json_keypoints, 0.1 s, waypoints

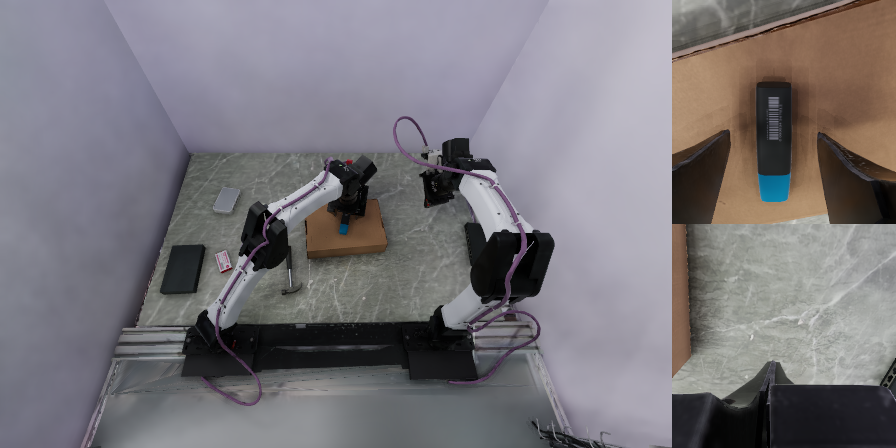R 371 -301 161, 45 11 -89, 22 -98 -1, 0. L 380 -54 88, 37 -8 -92, -19 -98 1, 66. Camera -124 5 855, 52 -3 -86, -2 -100 2
{"right": {"points": [317.1, -313.7, 267.2, 368.8, -291.3, 160.8, 373.1, -310.8, 160.7]}, "left": {"points": [335.1, -44.9, 199.2, 371.9, -96.6, 88.6, 388.3, -11.9, 88.1]}}

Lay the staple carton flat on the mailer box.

{"right": {"points": [316.9, -312.9, 267.6, 369.2, -291.3, 161.3, 373.4, -310.8, 161.3]}, "left": {"points": [327.5, -34.2, 262.7, 364.0, -86.8, 152.4, 381.2, -1.9, 151.6]}}
